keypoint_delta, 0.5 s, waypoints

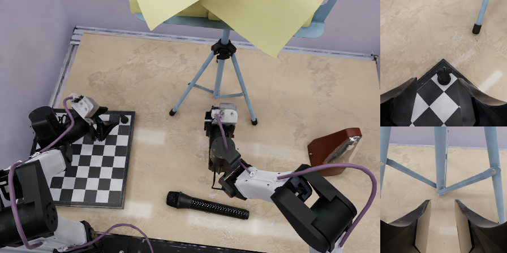R 88 791 408, 6 2 100, 100 -1 -5, 32. L -241 822 402, 68 24 69, 70 4 -71, 52. Camera 918, 0 91 41, 100 0 0

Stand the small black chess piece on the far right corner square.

R501499500494501500503500501 L496493487500506494508515490
